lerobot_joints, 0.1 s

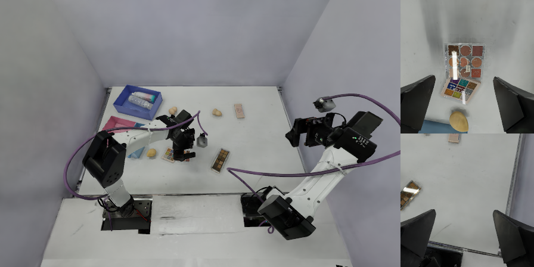R joints -49 59 77 -73 -45 -44, 209 -391 299, 81 15 -57, 18 -98 1, 86. L joints -41 102 72 -47 15 47, 251 61 71, 0 -35 -94, -100 -1 0, 86. Camera -125 2 855, 52 -3 -86, -3 -100 2
{"right_j1.pos": -48.9, "right_j2.pos": 58.6, "right_j3.pos": 76.9, "right_j4.pos": -72.5, "right_j5.pos": -44.6, "right_j6.pos": -43.9, "right_grip.pos": 98, "left_j1.pos": -40.9, "left_j2.pos": 101.8, "left_j3.pos": 71.8, "left_j4.pos": -46.9, "left_j5.pos": 15.0, "left_j6.pos": 46.6, "left_grip.pos": 98}

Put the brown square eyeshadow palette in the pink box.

{"right_j1.pos": -48.9, "right_j2.pos": 58.6, "right_j3.pos": 76.9, "right_j4.pos": -72.5, "right_j5.pos": -44.6, "right_j6.pos": -43.9, "right_grip.pos": 100, "left_j1.pos": -41.2, "left_j2.pos": 102.8, "left_j3.pos": 70.7, "left_j4.pos": -44.5, "left_j5.pos": 14.9, "left_j6.pos": 46.7, "left_grip.pos": 100}
